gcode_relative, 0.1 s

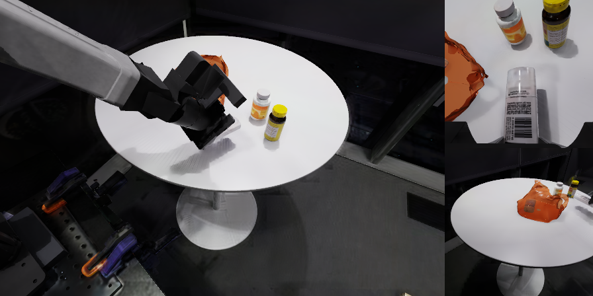R 431 -108 70, 70 1 -71, -26 -93 -27, 42. Camera 133 -361 472, 55 36 -75, 60 -80 5

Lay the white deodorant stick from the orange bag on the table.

G91 G1 X-0.3 Y-1.6 Z-5.0 A0.0 B0.1 C-0.1 S0.0
